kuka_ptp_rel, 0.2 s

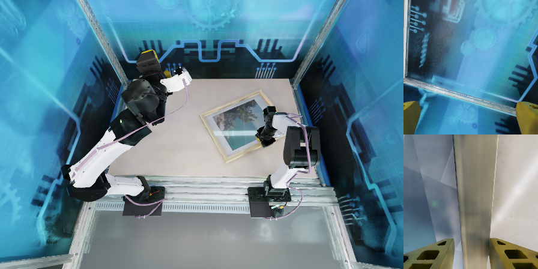R joints -2 96 54 -47 -2 64, 274 -303 34, 2 4 -100, -91 -42 -3, 27. L joints -55 70 96 -17 -56 80, 280 143 565, 100 2 9, 9 -29 -95, 80. Camera -184 0 955, 49 2 -87, 1 -100 -2

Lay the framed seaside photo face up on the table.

R: PTP_REL {A1 -0.02, A2 0.77, A3 -0.63, A4 1.25, A5 -0.15, A6 -0.04}
R: GRIP(0.0)
L: GRIP(79.6)
